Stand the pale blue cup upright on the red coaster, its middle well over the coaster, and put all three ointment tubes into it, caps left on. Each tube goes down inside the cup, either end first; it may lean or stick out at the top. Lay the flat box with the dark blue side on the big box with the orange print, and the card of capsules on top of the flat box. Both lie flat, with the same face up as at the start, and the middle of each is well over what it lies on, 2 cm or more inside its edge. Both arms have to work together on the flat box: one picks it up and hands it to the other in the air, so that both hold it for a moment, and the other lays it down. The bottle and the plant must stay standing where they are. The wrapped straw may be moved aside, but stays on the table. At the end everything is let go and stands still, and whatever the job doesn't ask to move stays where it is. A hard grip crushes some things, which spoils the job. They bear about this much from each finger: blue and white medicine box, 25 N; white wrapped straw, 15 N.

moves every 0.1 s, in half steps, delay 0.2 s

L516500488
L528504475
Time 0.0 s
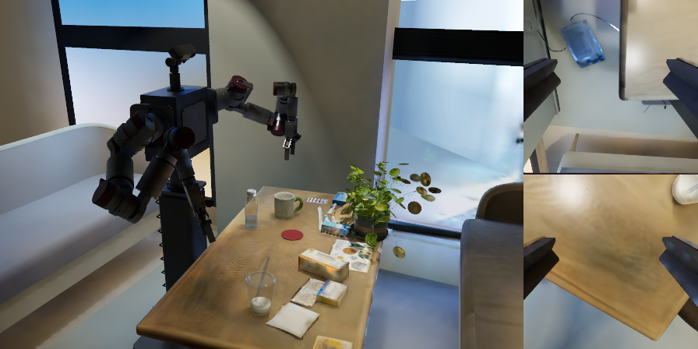C520 R458678586530595490531480407083e405634556 L534680807497600501466500406083e525632851

L549504459498500499500e519472483
L565504447498500496500e524464477
L582504441498500492500
L588506430496502491500
L590508427494500490500
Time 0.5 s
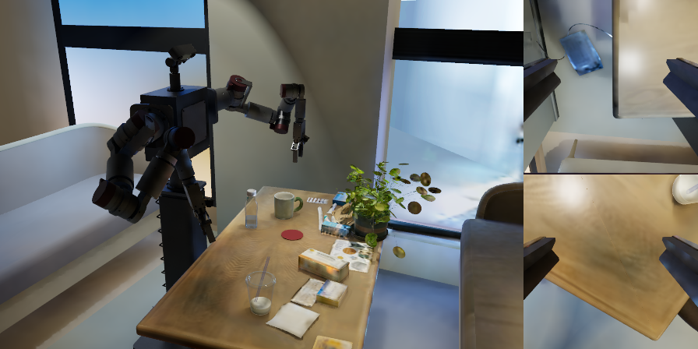C520 R458678586530595490531480407083e405634556 L547681798499600500466500406083e529627846

L591510425493500487500
L590510427494502485500
L590512427494502485500
L590516427494502485500
L587518427493502484500
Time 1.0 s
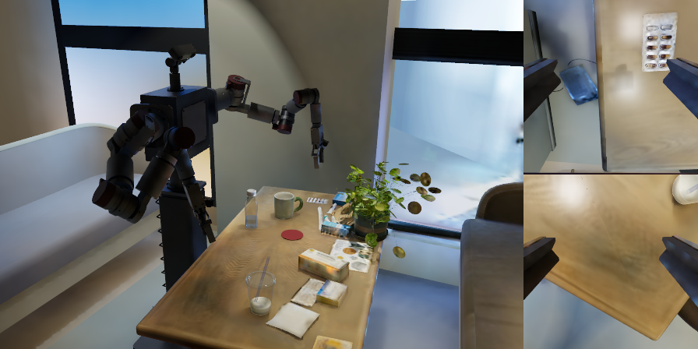C520 R458678586530595490531480407083e405634556 L572683780512599495465500406083e534624833

L586524429490502481500
L585530431492504477500
L571540444492504477500
L556546454490504476500
L532548477495502488500
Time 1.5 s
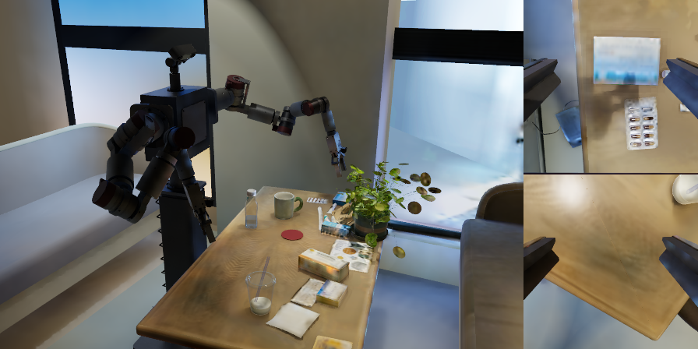C520 R458678586530595490531480407083e405634556 L598687762531594487462499407083e534624822

L511546493
L501526494
L496510495
L495506497
L495506497
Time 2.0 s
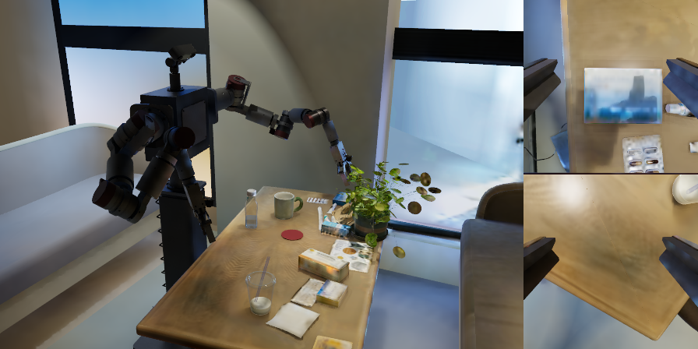C520 R458678586530595490531480407083e405634556 L605695757538591484461499408083e533628821

L497506498
L497506498
L497504498
hold
hold
hold
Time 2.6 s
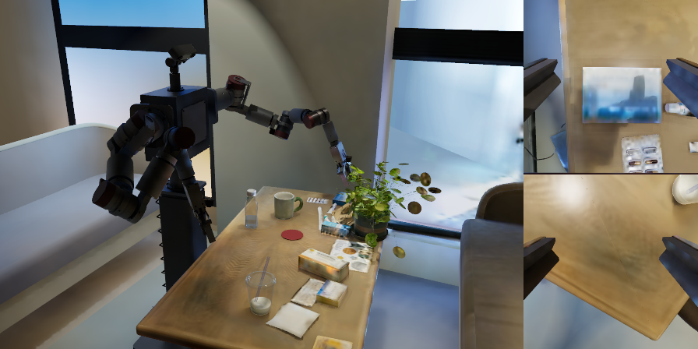C520 R458678586530595490531480407083e405634556 L605696757538591484461500408083e533629820

hold
L506512497501502498460
L511524493501502498460
L518544489500500500465
L524556486498502499485
L521554487
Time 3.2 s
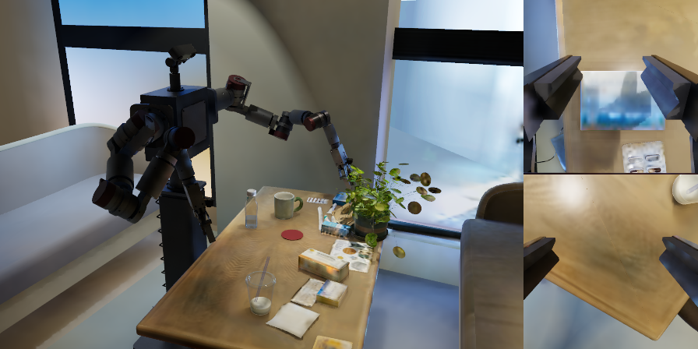C520 R458678586530595490531480407083e405634556 L607700756538591484461500408046e532629819

L516548488
L512536491
L508528493
L492514507500490500500
L475504516500482500500
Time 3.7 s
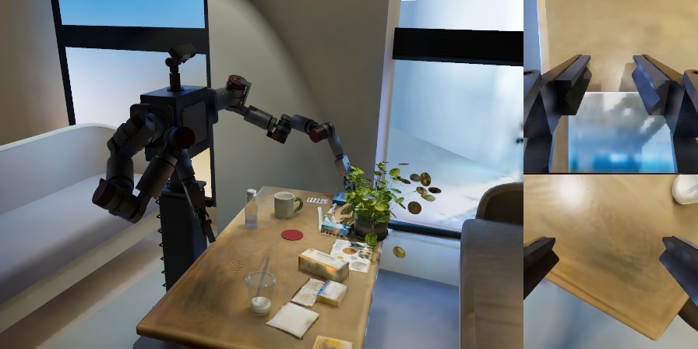C520 R458678586530595490531480407083e405634556 L612712754539591483460500408037e530632813

L470504529502468501500
L470502536502452501500
L470502529502456501500
L471502523502462501500
L482502508500482500500
